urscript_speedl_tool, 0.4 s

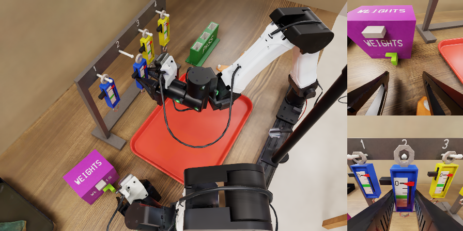R -88 563 470, -87 -1 50, 50 0 87, 36. L -135 761 191, -64 51 57, 67 -1 75, 65. Camera 794, 0 86 51, 100 0 0

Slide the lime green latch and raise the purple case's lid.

speedl(in_tool([0.000, 0.004, 0.005, 0.00, 0.00, 0.00]), a=5) # right
rq_move(185) # right
speedl(in_tool([0.001, 0.001, 0.062, -0.02, 0.01, 0.01]), a=5) # left
rq_move(75) # left
